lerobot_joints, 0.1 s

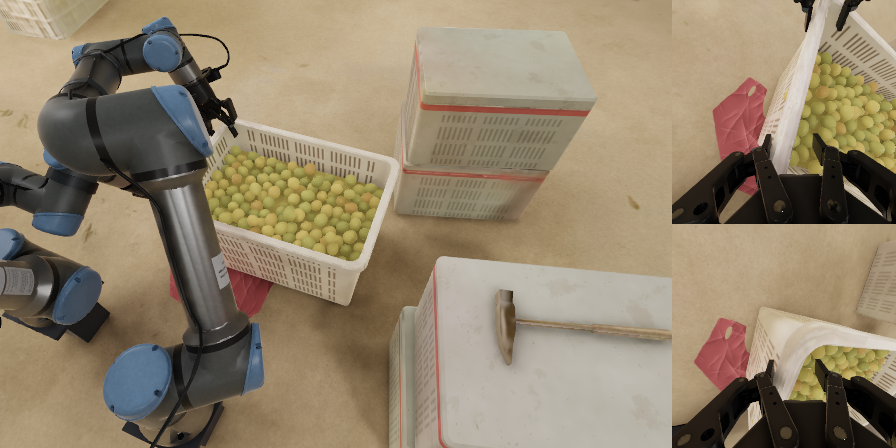R joints -53 -131 -63 -98 73 22, 578 156 277, 0 -47 -88, 52 -76 40, 56. L joints -92 -65 -156 -20 79 -31, 361 99 283, 51 -10 -85, 51 -76 40, 56. Camera 42 -585 1073, 48 32 -82, 56 -83 0
{"right_j1.pos": -52.5, "right_j2.pos": -131.4, "right_j3.pos": -63.1, "right_j4.pos": -98.0, "right_j5.pos": 72.9, "right_j6.pos": 22.3, "right_grip.pos": 64, "left_j1.pos": -91.9, "left_j2.pos": -64.5, "left_j3.pos": -155.6, "left_j4.pos": -20.5, "left_j5.pos": 78.5, "left_j6.pos": -31.0, "left_grip.pos": 64}

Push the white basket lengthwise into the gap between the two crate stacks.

{"right_j1.pos": -52.9, "right_j2.pos": -131.1, "right_j3.pos": -63.3, "right_j4.pos": -97.9, "right_j5.pos": 72.8, "right_j6.pos": 22.0, "right_grip.pos": 64, "left_j1.pos": -92.5, "left_j2.pos": -64.7, "left_j3.pos": -155.3, "left_j4.pos": -20.5, "left_j5.pos": 78.8, "left_j6.pos": -31.6, "left_grip.pos": 64}
